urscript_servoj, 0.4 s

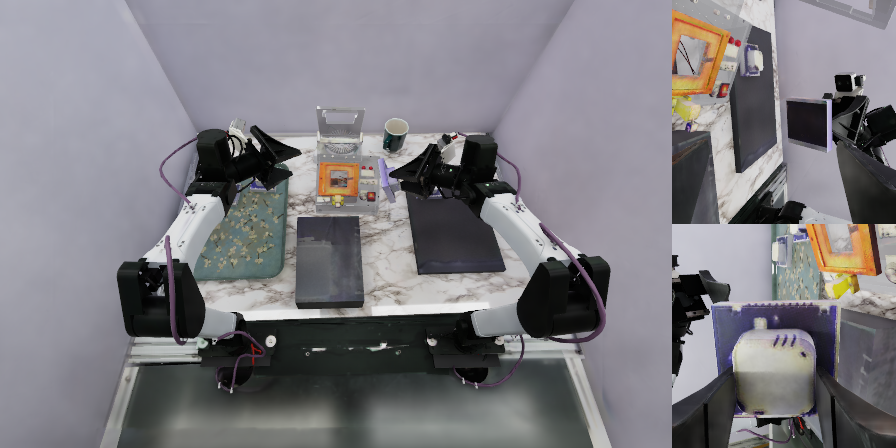R joints 6 82 61 -6 -46 54, 361 -122 252, 54 78 -33, 4 -41 -91, 51. L joints -2 83 62 3 44 -62, 394 156 279, 67 -71 -24, -4 -35 94, 88. Camera -111 45 851, 49 -1 -87, -1 -100 0
servoj([0.1004, 1.4370, 1.0652, -0.1034, -0.7984, 0.9464]) # right
rq_move(106) # right
servoj([-0.0403, 1.4434, 1.0860, 0.0530, 0.7631, -1.0906]) # left
rq_move(0) # left

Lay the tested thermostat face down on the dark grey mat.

servoj([0.0169, 1.5158, 1.2379, -0.6268, -0.4494, 0.3257]) # right
rq_move(161) # right
servoj([0.1400, 1.6982, 1.4755, -0.6746, 0.6757, -0.3386]) # left
rq_move(36) # left
